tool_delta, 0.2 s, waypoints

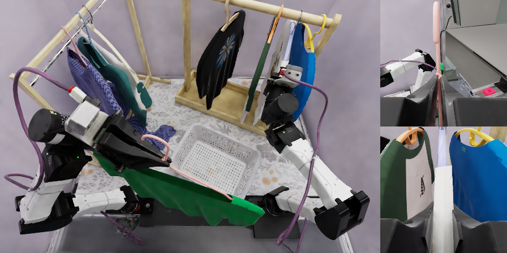R 304 532 532, 34 -21 92, 94 1 -34, 20. L -54 354 148, 89 -31 -34, -35 1 -94, 5. Camera 961, -1 85 52, 100 1 0

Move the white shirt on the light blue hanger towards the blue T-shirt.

R500500500500500500517 L500500500500500500495
